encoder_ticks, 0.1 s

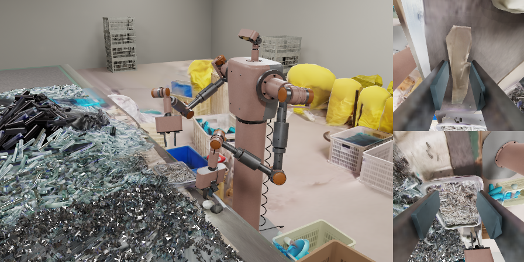R joints 147 -94 -117 -75 38 116 137, 462 -71 107, 2 25 -97, -99 10 0, 45. L joints -98 -79 111 -118 -26 113 -135, 400 331 -9, 4 -20 -98, 98 21 0, 25. Camera 952 1672 844, -33 -88 -34, -94 35 0
3716,976,716,1196,2480,3372,3606,45,931,1153,3316,704,1757,3332,507,25

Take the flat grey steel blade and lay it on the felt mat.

3717,976,715,1196,2482,3371,3607,45,932,1153,3316,704,1757,3332,507,0
